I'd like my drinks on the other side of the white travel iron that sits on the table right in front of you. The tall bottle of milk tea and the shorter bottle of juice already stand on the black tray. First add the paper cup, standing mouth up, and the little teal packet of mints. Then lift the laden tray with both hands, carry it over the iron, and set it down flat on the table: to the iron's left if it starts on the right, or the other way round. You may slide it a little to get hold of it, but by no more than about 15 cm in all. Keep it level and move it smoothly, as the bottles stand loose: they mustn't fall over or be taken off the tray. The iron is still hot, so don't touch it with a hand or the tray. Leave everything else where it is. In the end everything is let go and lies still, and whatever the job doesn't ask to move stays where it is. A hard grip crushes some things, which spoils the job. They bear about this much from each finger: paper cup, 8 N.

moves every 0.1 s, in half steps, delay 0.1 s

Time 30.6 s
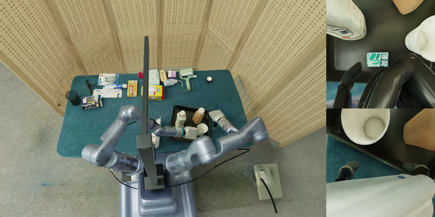C562 R589801381488598485470511595087e607690322 L549797361504597523599499488066e462700353

L515390511490496499506
L505388520488486499505
L488402529488476499505
L478414537490468499505
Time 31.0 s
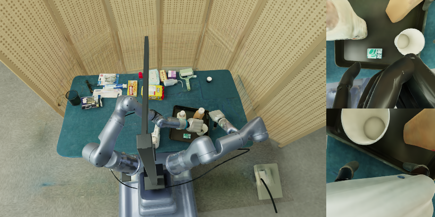C562 R589801381488598485470511595087e607690322 L551772364504599515600497497071e462677352

L468432540490464501505e510408461
L468440542492462500500
L464450542496464500500
L464456538494464500500
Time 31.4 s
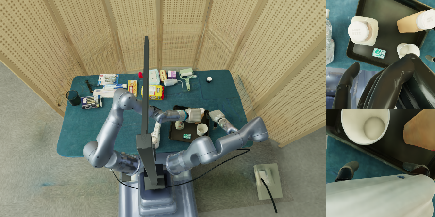C562 R589801381488598485470511595087e607690322 L545761371500600509598498520073e464662346

L462464540492462500500
L460470540492462498500
L458480538492464498500
L460486540492464498500
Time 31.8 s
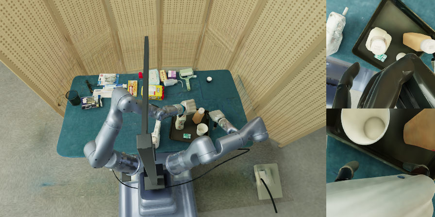C562 R589801381488598485470511595087e607690322 L536754380500600503588499548073e466653338

L458498540490462497500
L458508540490462497500
L460528538490466497500
L460546534490468497500
